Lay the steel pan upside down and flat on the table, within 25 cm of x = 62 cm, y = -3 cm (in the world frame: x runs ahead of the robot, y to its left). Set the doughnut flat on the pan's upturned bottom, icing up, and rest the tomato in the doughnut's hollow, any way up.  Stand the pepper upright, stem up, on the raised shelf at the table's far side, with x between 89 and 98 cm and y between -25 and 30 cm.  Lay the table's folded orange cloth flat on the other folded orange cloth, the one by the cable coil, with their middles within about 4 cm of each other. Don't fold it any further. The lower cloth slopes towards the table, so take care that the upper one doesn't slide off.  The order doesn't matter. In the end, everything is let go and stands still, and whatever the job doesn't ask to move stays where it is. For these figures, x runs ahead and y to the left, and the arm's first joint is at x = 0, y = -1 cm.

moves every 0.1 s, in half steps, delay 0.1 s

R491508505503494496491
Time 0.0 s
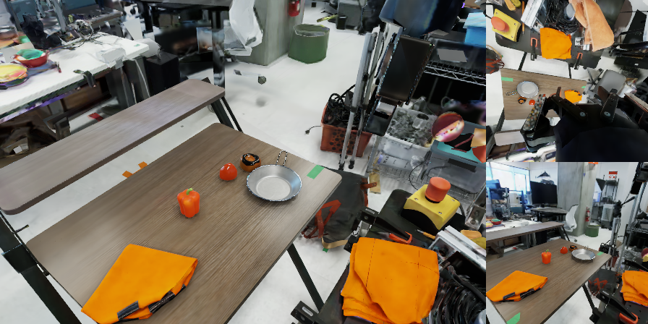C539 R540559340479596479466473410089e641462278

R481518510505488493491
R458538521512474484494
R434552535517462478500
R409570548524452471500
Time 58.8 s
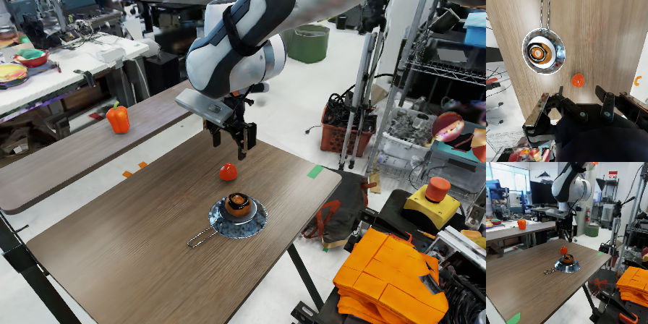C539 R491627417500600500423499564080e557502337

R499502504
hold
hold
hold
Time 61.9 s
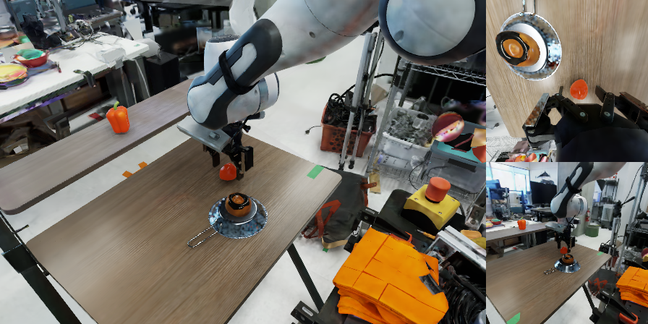C539 R490644419500600500423500564080e555516341

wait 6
R502498498500500500460
R502496498500500500460
R502496498500500500460
R502496498500500500460
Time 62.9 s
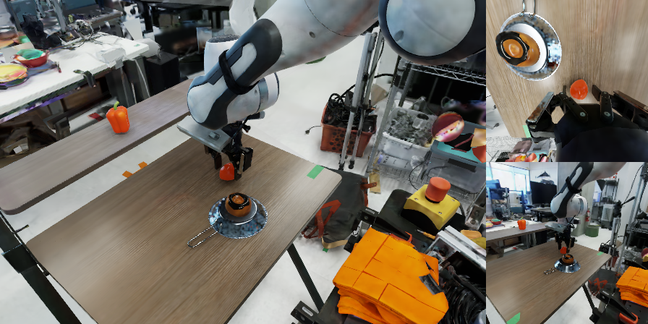C539 R490644419500600499423500564060e555516341

R502496498500500498460
R502496498500500498460
R503476496500500498461
R503456494500500498462
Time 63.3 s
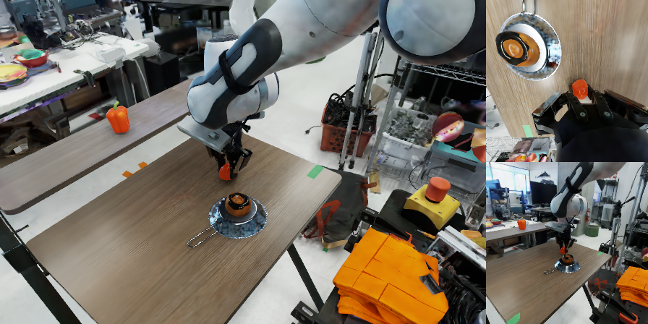C539 R490644419500600500423500564038e555515341

R506416481500500498462
R514380468
R529384416
R545398367497500494490
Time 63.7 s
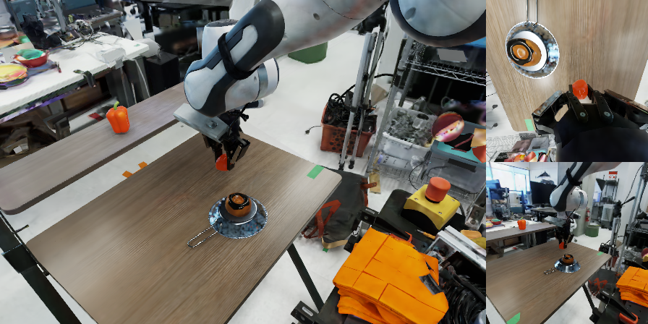C539 R488634419498600501423498563038e556509339

R559436329497500494490
R565464312
R564500339
R560524371
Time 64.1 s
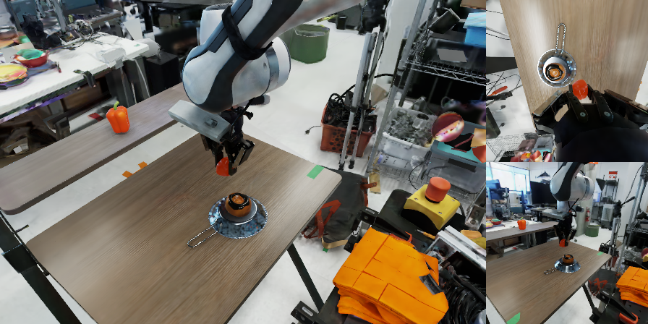C539 R490625398498600499422499563038e558493329

R549534423
R536536463
R521522487
R510508497
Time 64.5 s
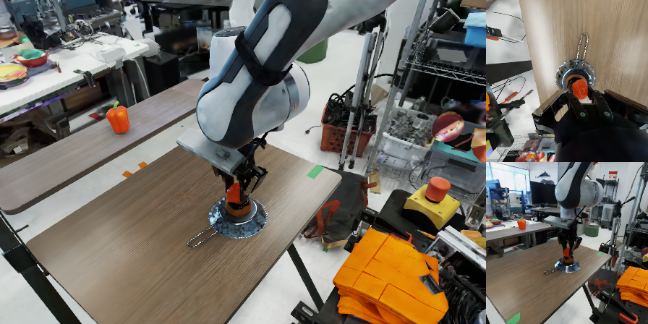C539 R497631385500600499422501563038e559487324

hold
hold
hold
R498498502500502500534
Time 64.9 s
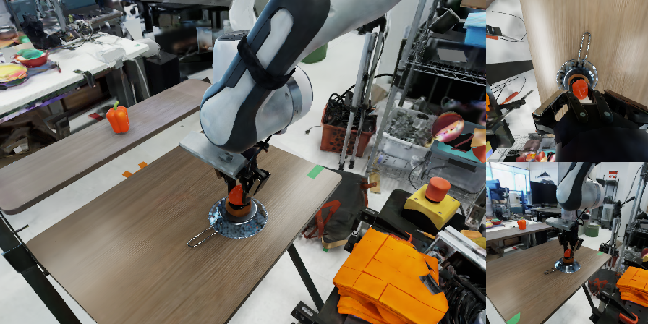C539 R498632384500600499422500563038e559487324

R498498500500502500534
R498498500500500500534
R498496500500500500525
R500478500500500500516
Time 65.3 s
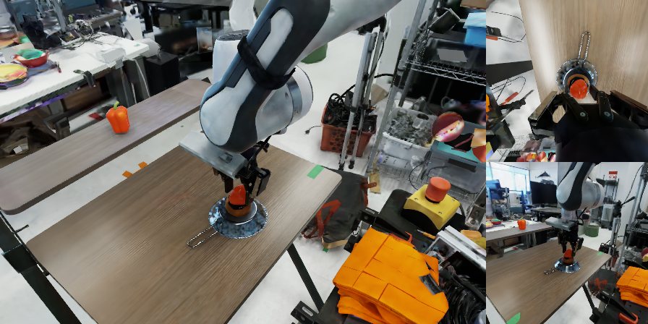C539 R498631384500600500423500563061e559487324

R500458500500500500506
R502418498
R509386493
R522372485
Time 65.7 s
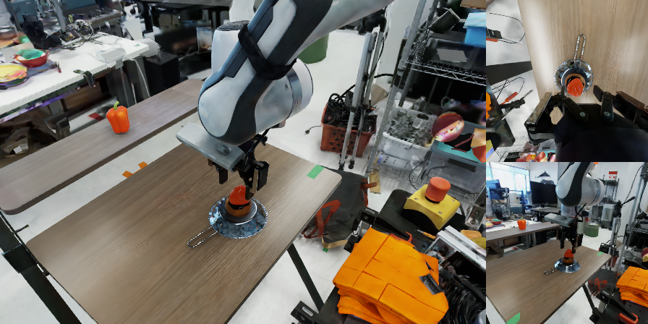C539 R496626385498600500423498564072e561484323

R533372478499498494500
R537400473499498494500
R537428473499498494500
R531460478499498492500
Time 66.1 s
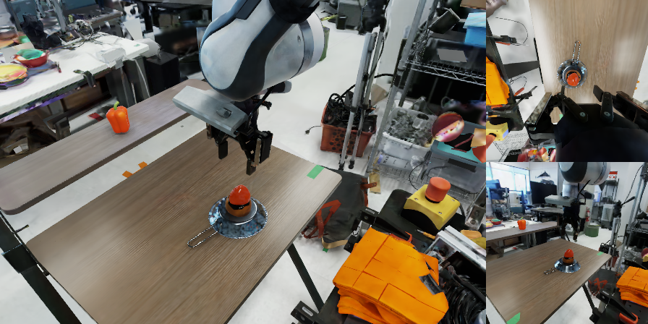C539 R497609384497600500423497564072e569476318

R526482485499498492500
R521494491499498492500
R518500496499498492500
R516498496499498494500
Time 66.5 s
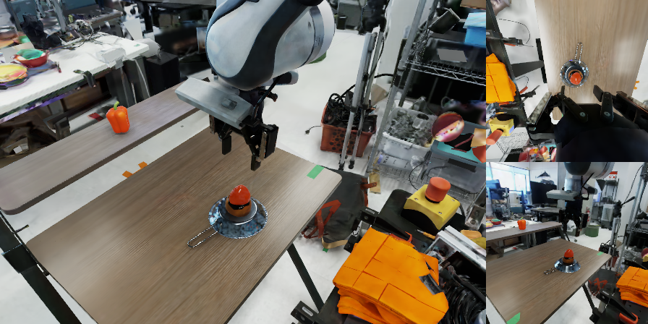C539 R499605383497600500423498564072e572473316

R514498498499498494500
R510496499
R506496497
R502496498
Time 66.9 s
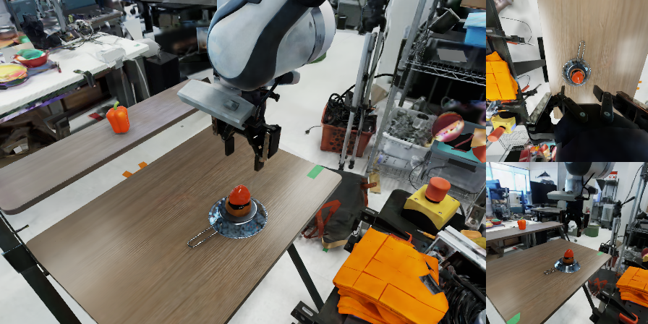C539 R500606382500600500423500563072e572473316

hold
hold
hold
hold
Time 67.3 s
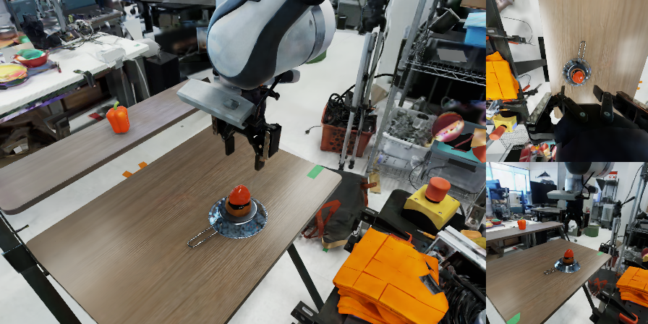C539 R500605382500600500422500563072e572472315

hold
hold
hold
hold
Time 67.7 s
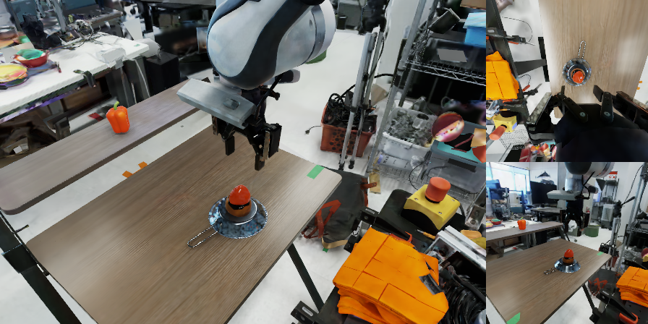C539 R500605382500600500422500563072e572472316

hold
hold
hold
hold
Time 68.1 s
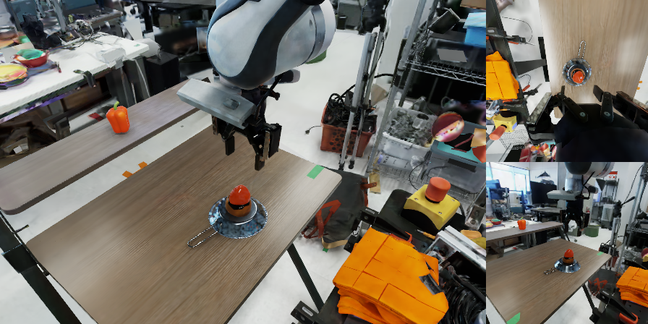C539 R500605382500600500422500563072e572472316

hold
hold
hold
hold
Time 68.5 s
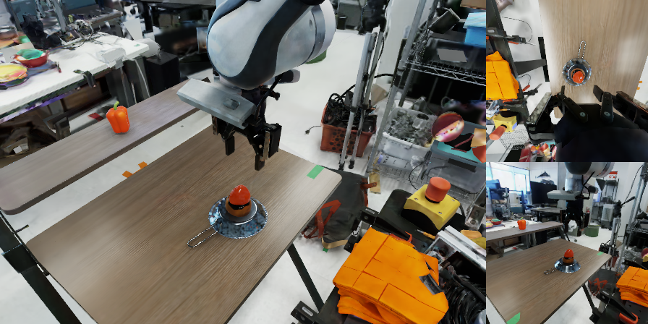C539 R500605382500600500422500563072e572472316

done
